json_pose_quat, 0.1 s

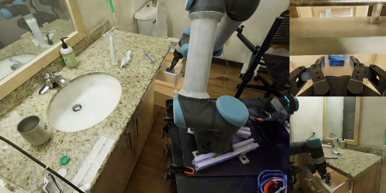R 590 111 -97, 11 25 -96, -92 39 0, 53. Camera -353 322 618, 67 -1 -74, -1 -100 0
{"arm": {"position": [0.590, 0.111, -0.097], "rotation": [0.115, -0.546, 0.826, 0.077], "gripper": 0.053}}

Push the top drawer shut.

{"arm": {"position": [0.589, 0.109, -0.093], "rotation": [0.113, -0.547, 0.826, 0.076]}}
